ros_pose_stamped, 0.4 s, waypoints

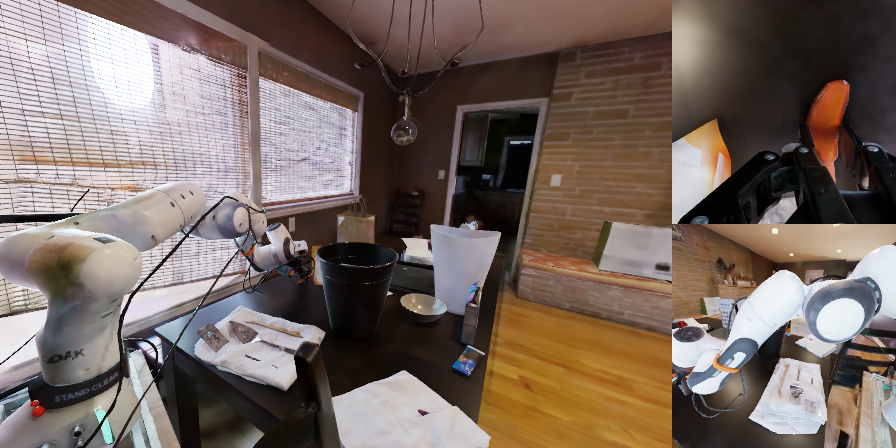R 798 371 15, 55 8 -83, -15 99 -1, 26. Camera 8 -625 549, 69 69 -20, 71 -70 3
pose: {position: {x: 0.7976, y: 0.3713, z: 0.0151}, orientation: {x: -0.074, y: 0.954, z: 0.019, w: 0.290}}
gripper: {position: 0.0259}

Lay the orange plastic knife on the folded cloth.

pose: {position: {x: 0.7099, y: 0.3562, z: 0.0774}, orientation: {x: -0.069, y: 0.959, z: 0.020, w: 0.274}}
gripper: {position: 0.0005}
